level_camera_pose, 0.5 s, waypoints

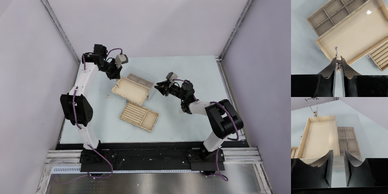R 46 785 549, -84 -1 54, 54 -5 84, 20. L -184 762 604, 57 76 33, 44 5 -89, 8. Camera 972, -3 86 51, 100 3 0
R511696387416499554554495584020 L454690401557576533544505411008

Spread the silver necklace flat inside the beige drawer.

R511696387416499554554494584020 L454690401556576533545506411000
